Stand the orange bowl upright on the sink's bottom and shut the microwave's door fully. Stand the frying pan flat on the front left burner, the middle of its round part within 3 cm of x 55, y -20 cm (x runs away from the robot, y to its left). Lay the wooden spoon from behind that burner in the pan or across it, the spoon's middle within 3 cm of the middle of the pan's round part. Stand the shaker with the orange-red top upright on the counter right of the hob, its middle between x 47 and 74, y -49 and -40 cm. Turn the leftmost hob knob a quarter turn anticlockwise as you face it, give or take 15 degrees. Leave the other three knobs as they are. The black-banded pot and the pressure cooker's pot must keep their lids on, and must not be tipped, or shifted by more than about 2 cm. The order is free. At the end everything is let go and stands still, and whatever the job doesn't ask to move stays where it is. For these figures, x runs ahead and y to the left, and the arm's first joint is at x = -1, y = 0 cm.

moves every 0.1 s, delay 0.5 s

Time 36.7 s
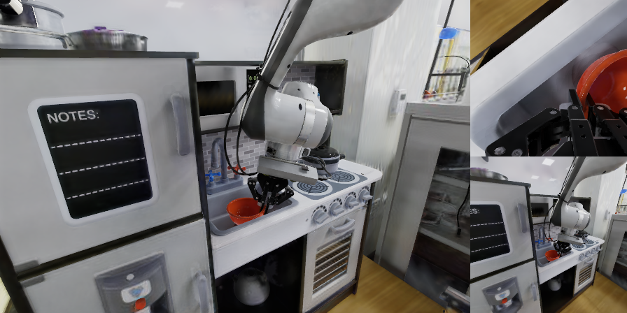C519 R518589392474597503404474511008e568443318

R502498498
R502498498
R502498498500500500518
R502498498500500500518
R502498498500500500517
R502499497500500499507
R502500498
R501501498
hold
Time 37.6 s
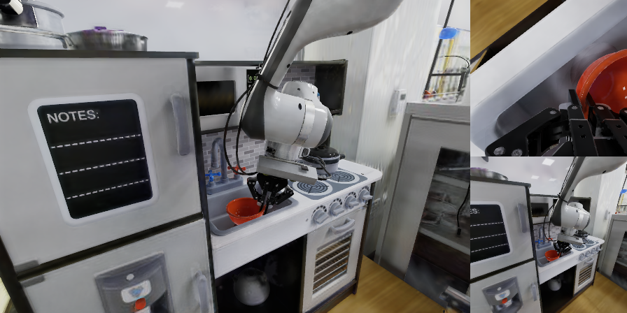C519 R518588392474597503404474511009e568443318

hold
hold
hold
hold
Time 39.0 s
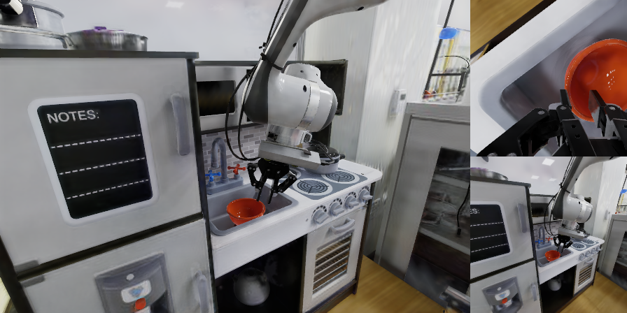C519 R519577393474596505404474509026e570437310

R509415456498507499505
R504416458498507499500
R494417460499507499500
R486419463499507499500
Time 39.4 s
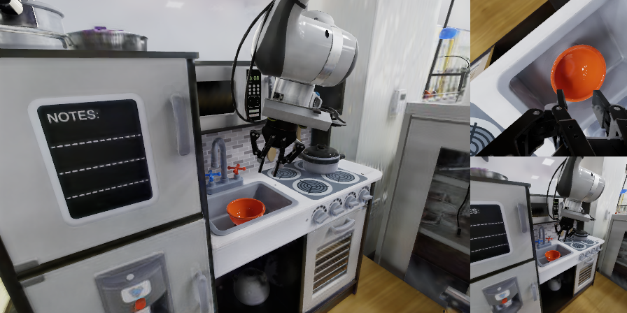C519 R521553386474596505405473513034e578426293

R476422466499507498500
R468424470499507498500
R462425474499507498500
R459426477499507497500
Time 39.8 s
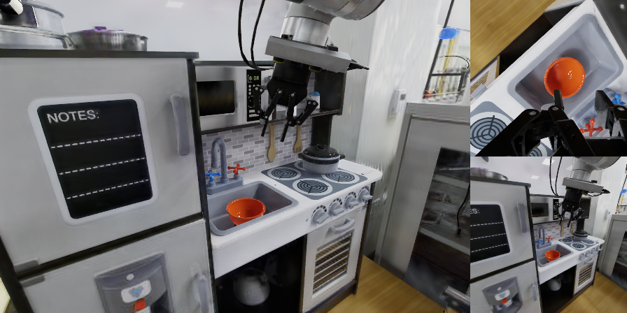C519 R522530376473596506405473518039e588420275

R457427479499507497500
R455427481499507497500
R446435482499507497500
R438442483498507497500
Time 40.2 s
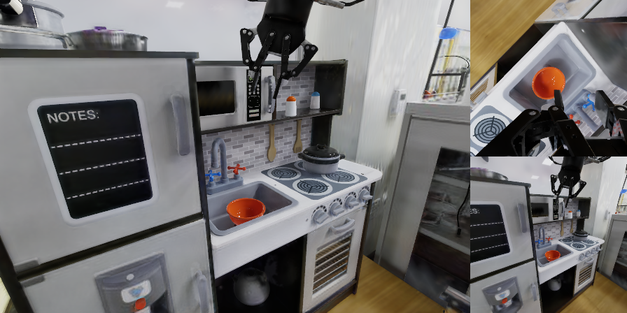C519 R514503363473596507407472524039e596420259

R428461487498507497500
R420477492497507497500
R426490499497506497500
R434497503497505497500
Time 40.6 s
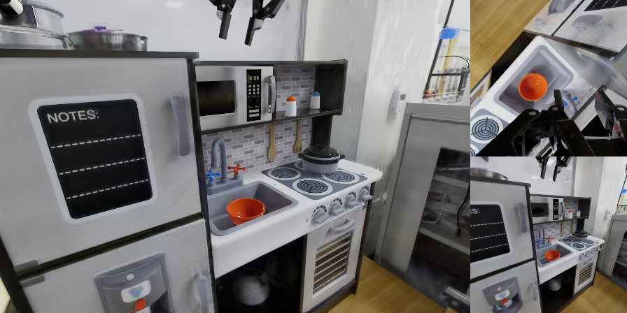C519 R501481354473596510408471528039e596420256

R456499507497504497500
R474499509497503498500
R487497509497502498500
R493496508498502498500
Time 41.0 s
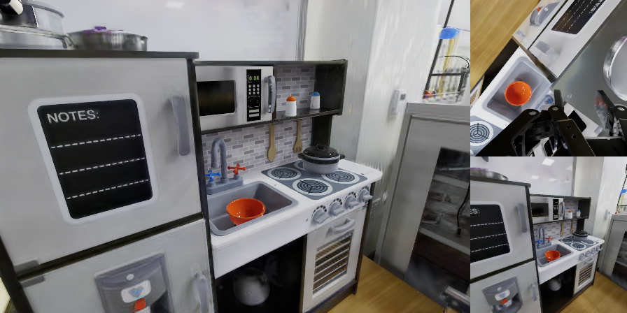C519 R483468346474596512410471533039e591420260

R495496507498502498500
R495497506498502498500
R495498506
R495499505
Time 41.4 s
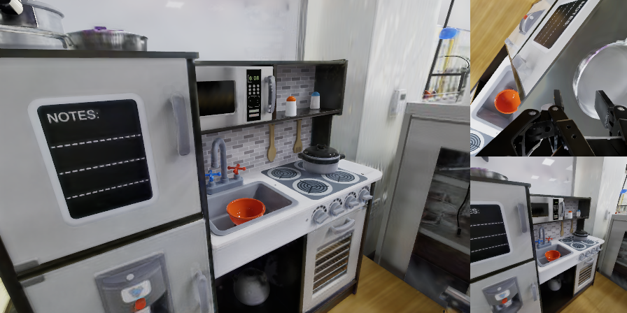C519 R470469346475596511411472535039e584420268

R496499503
R499499501
hold
R502499499
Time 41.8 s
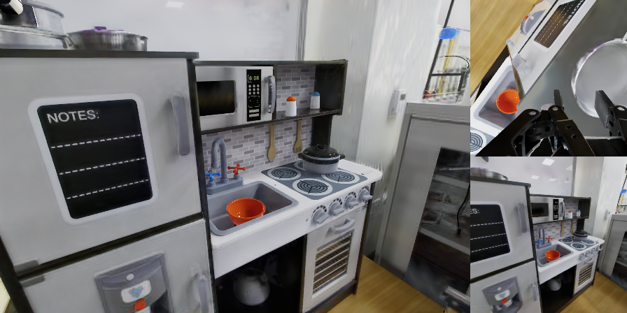C519 R470468347476597510411474537039e582420270

R502499499
R502500499
R502500499
R502500499
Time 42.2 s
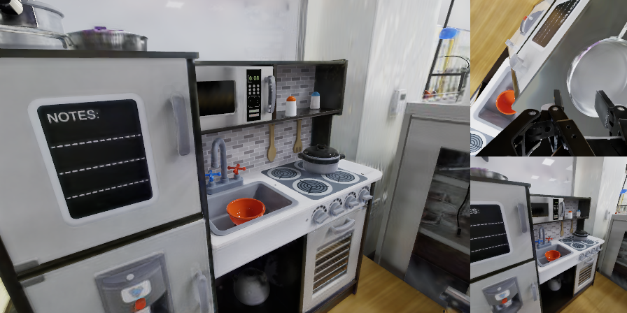C519 R468468348477597509411475537039e580421272

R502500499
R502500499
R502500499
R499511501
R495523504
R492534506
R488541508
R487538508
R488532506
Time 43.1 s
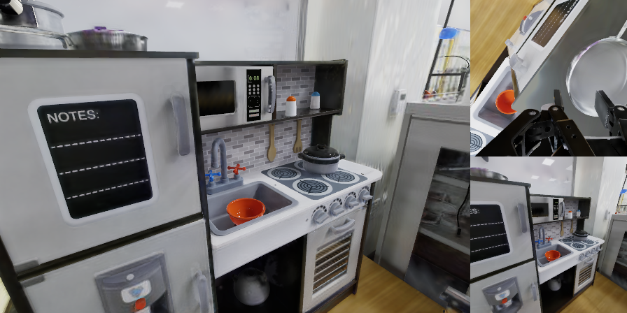C519 R468468348476597510411475537039e580421272

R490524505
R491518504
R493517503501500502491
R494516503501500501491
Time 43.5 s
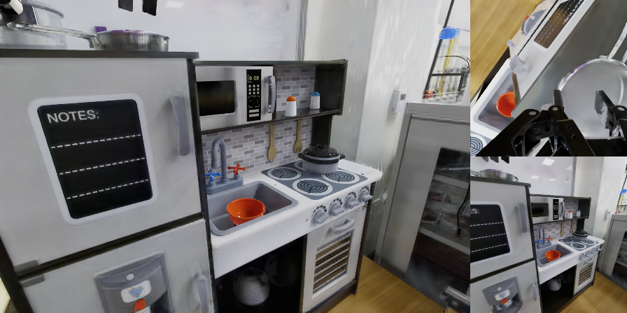C519 R468475349478597509411476538039e580421273

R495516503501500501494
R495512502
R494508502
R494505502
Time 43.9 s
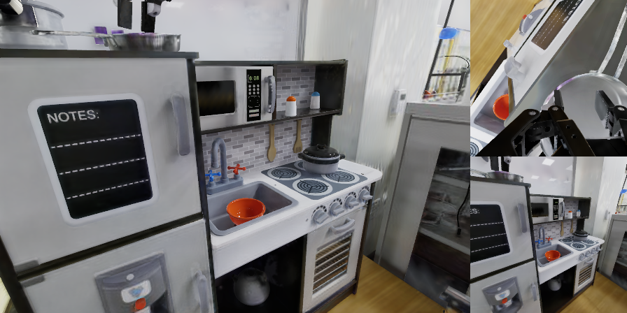C519 R466480350477597509411475537038e579421274

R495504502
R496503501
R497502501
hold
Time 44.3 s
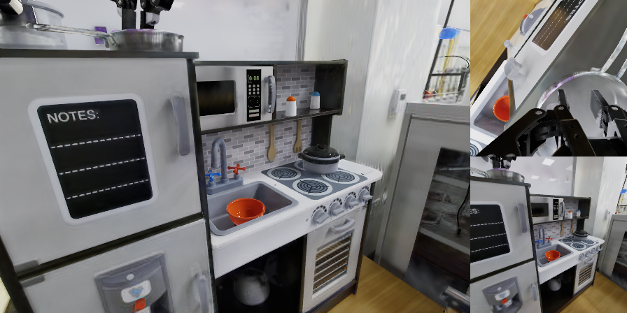C519 R466483350477597509411476538030e579421274

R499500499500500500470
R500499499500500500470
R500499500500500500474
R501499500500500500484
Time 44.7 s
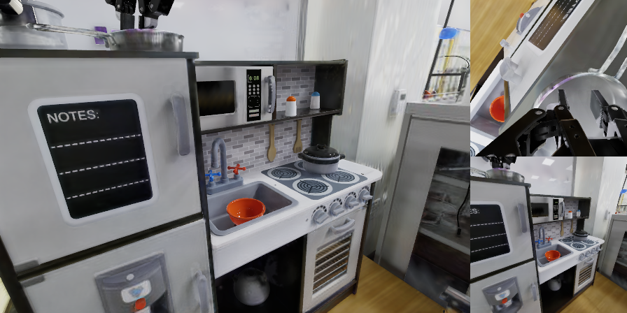C519 R465484351476597510411474537030e579421274

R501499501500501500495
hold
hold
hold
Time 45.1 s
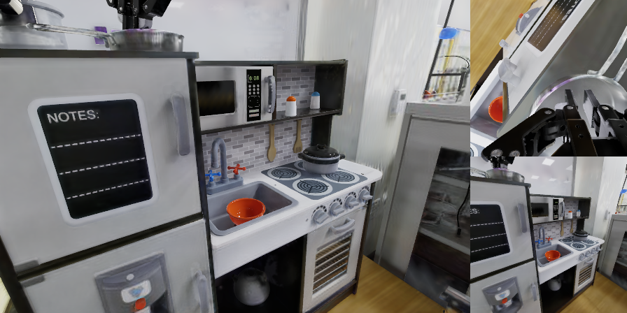C519 R464484350476597510411474537011e578421274

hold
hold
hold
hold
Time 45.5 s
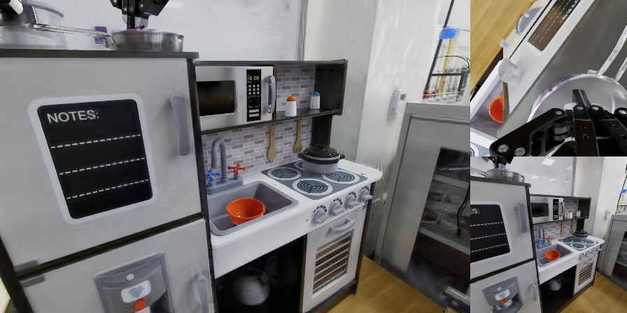C519 R464484351476597510411474537000e579421274

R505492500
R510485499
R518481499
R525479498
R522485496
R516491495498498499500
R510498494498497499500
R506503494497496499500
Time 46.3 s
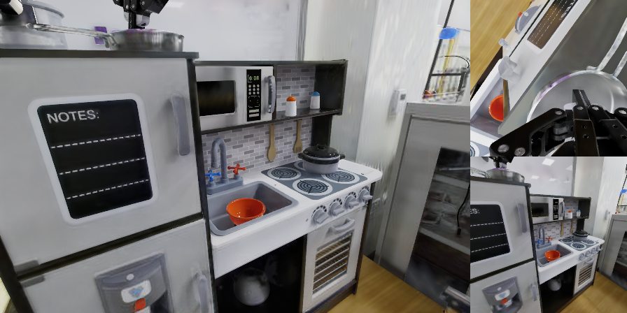C519 R465482351476596511412473538000e579421273

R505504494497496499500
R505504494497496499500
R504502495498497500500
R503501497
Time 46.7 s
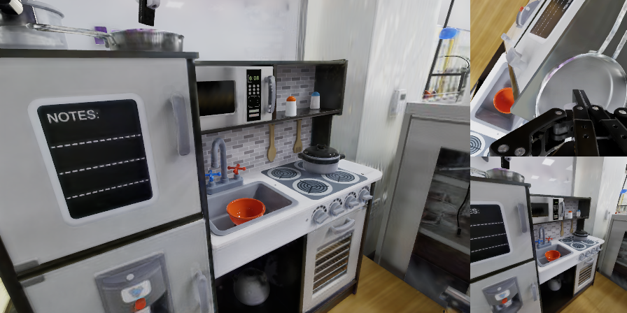C519 R470477352476596513412472540000e582420271

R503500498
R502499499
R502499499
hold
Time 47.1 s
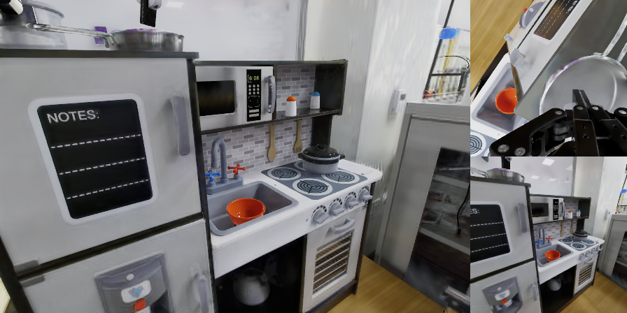C519 R470478351477597512411474538000e582420271

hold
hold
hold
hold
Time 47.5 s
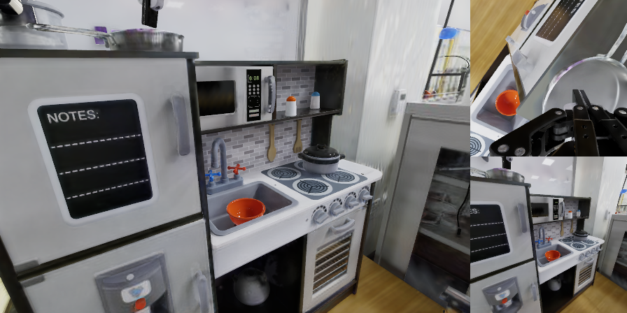C519 R471478351476597510411474537000e582420271

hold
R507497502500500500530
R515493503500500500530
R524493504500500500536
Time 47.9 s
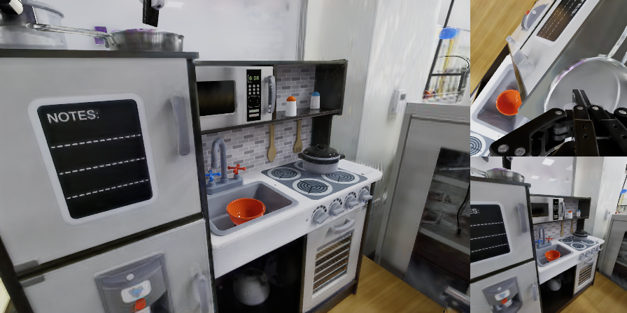C519 R471478350476597510411474537000e582420270

R530493504500500500526
R524504503500500500516
R516515503500500500506
R507520501
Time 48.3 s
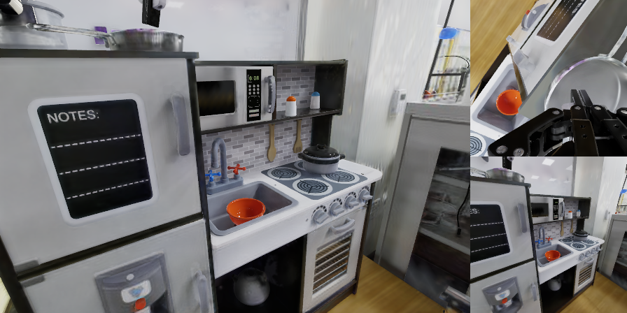C519 R472478351476597510411474537009e583420270

R499521503
R496517504
R494514504
R493509504501500502490
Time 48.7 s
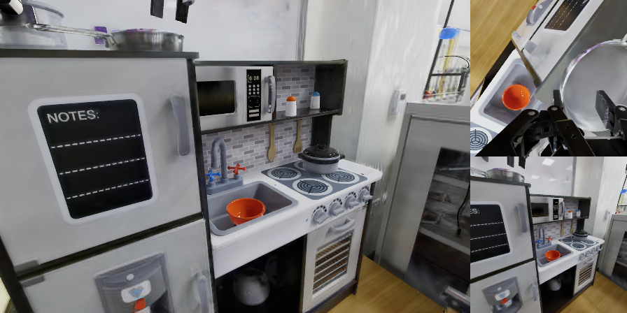C519 R479477352476597510411474537040e585420267

R493505504501500502490
R493502504501500502493
R493500503
R493500503
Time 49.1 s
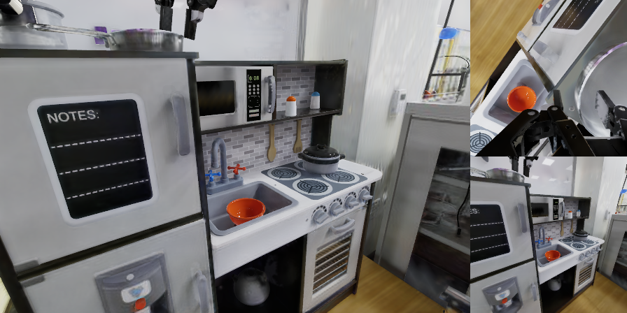C519 R481482352478597510411476538040e586420266

R494501503
R495501502
R496501501
R498501500
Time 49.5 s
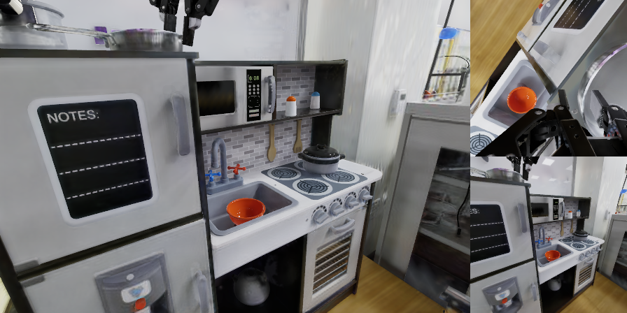C519 R481484352477597510411475538030e586420266

hold
R500499501500500500470
R500499501500500500470
R500499501500500500474
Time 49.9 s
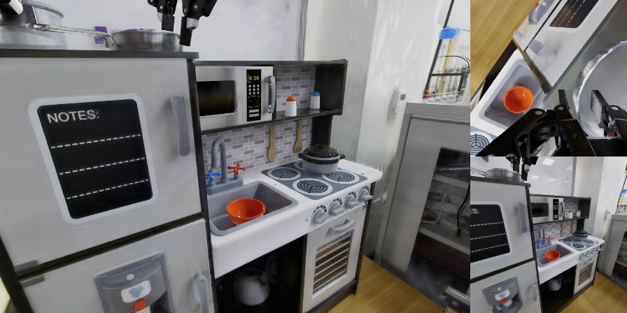C519 R479484353476597511411474538030e586420266

R500499500500500500484
R500499500500500499494
R500499499500499499494
R500499499500499499494
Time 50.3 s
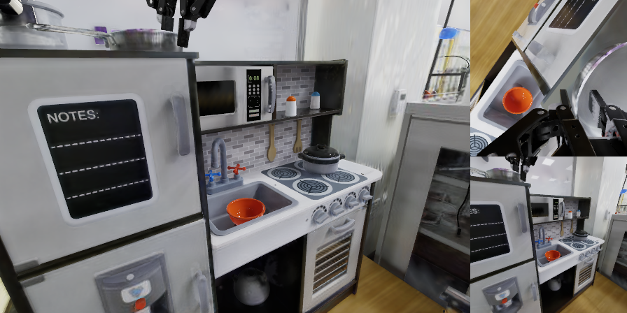C519 R479484353476597510411474538021e586420267

hold
hold
hold
hold
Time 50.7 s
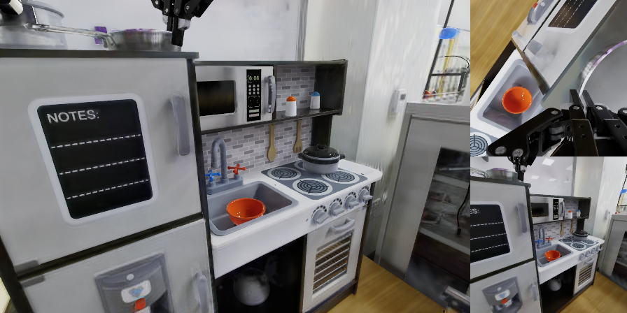C519 R479484353476596511411473538006e586420267

R505493501
R508486501
R513481503
R517478504
R515483503
R511488501
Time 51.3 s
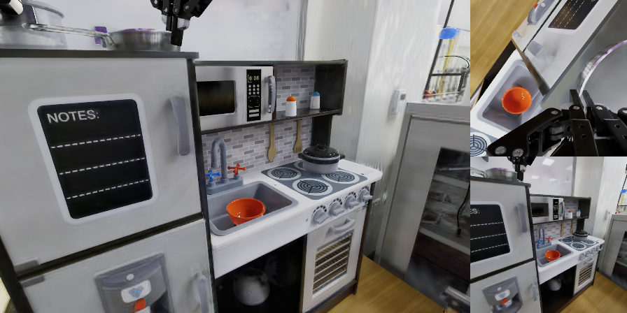C519 R479484352476596510411474537006e586420267

R507493499
R505496498
R505497499
R505497499
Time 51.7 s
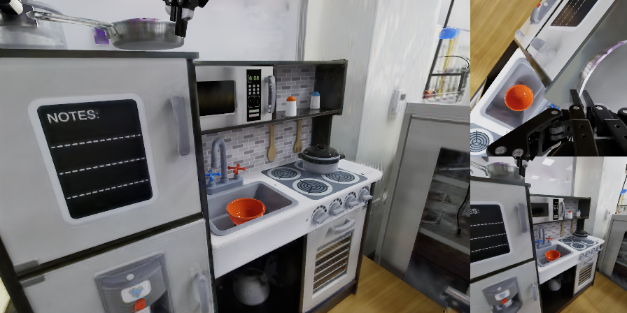C519 R481480353477597510410475537006e586420267

R505497499
R504498499
R504499499
R502501499
R501502499
R500503499
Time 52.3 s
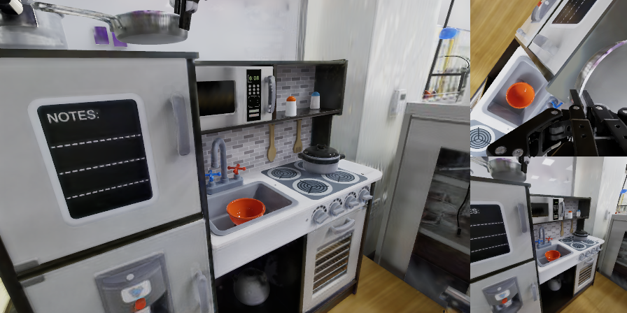C519 R483478353477597510410475537006e587420266

R500503499
R499502499
hold
hold
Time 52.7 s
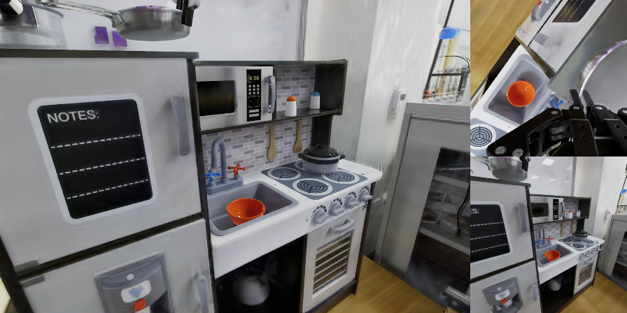C519 R483477354477597511411474537006e587420265

hold
hold
hold
hold
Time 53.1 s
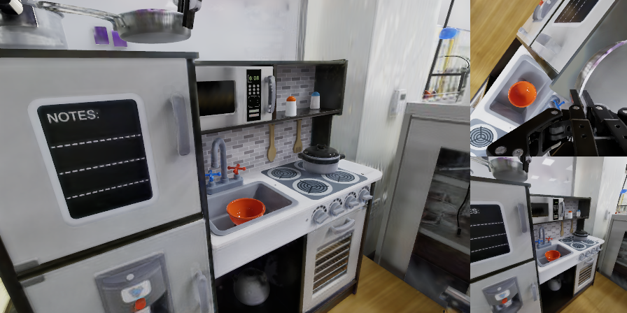C519 R484478353477597510411475537006e587420265

hold
R512500506
R526500510
R548499517
R565498522
R578498524
R585498523
R586503521
R584508520
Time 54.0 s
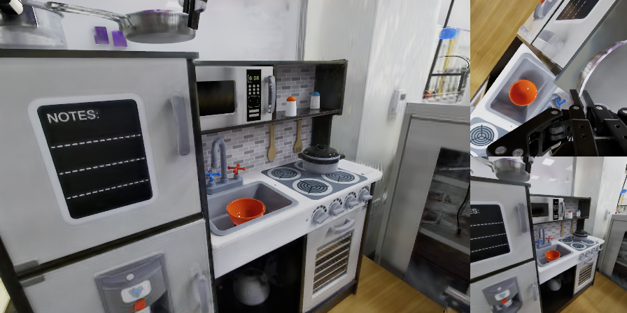C519 R486478354477597510411475537006e588419264

R578521522
R573532524
R564547526
R556557530
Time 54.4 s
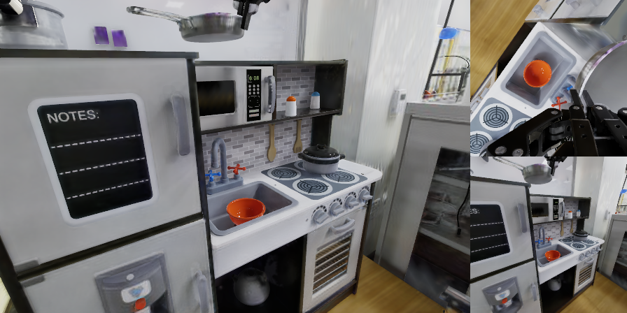C519 R506478363476596512411473537006e594420259

R549564532
R545568534
R543570535
R542571536
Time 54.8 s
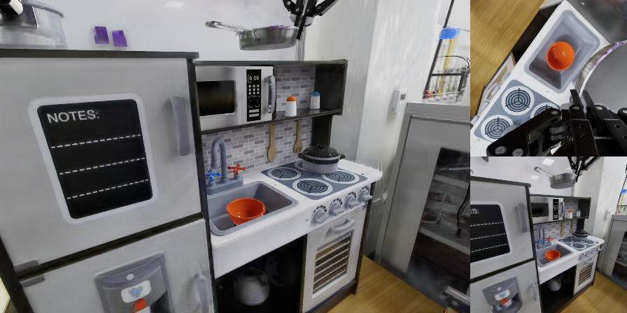C519 R535483372476596511411473537006e599420255

R542571537
R541571538
R536574539
R531577539
